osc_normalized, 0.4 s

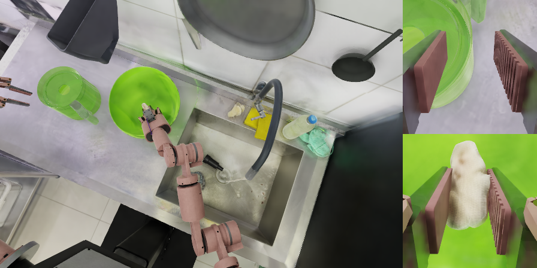R 529 166 339, 44 59 -68, 79 -61 -2, 22. L 382 510 478, 20 -57 -79, -94 -33 1, 31. Camera 357 -134 1175, 19 8 -98, 38 -92 0

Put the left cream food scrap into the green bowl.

[0.015, 0.091, -0.167, -0.028, 0.029, 0.000, 0.01, 0.000, 0.000, 0.000, 0.000, 0.000, 0.000, 0.20]
